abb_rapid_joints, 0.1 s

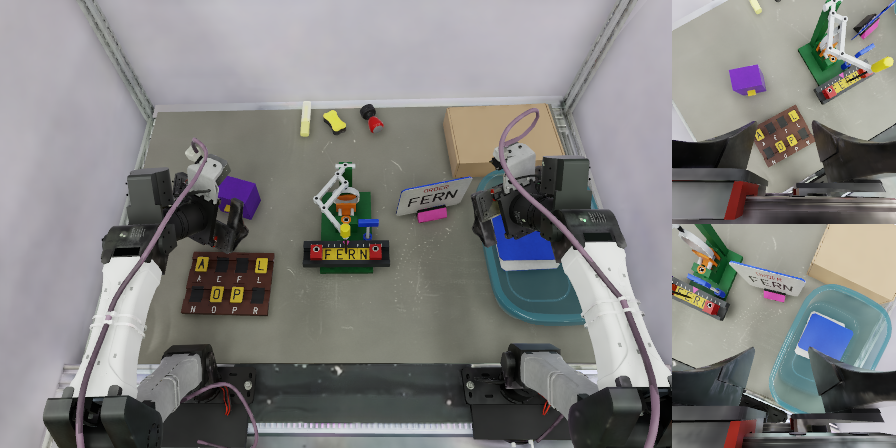R joints 0 59 57 -45 -17 -19, 272 -266 200, 64 30 -71, 43 -90 1, 89. L joints 2 56 54 -41 25 20, 272 255 203, 66 -40 -63, -50 -87 4, 90. Camera -167 8 959, 49 4 -87, 1 -100 -4
T_ROB_R: MoveAbsJ [-0.1,58.6,56.6,-44.8,-17.1,-18.6], vmax, fine, tool0;
T_ROB_R: g_MoveTo 89.2;
T_ROB_L: MoveAbsJ [1.8,56.5,53.5,-40.7,25.2,20.0], vmax, fine, tool0;
T_ROB_L: g_MoveTo 89.8;

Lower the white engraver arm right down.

T_ROB_R: g_MoveTo 90.0;
T_ROB_L: MoveAbsJ [2.4,57.4,56.5,-46.6,18.7,19.5], vmax, fine, tool0;
T_ROB_L: g_MoveTo 90.9;
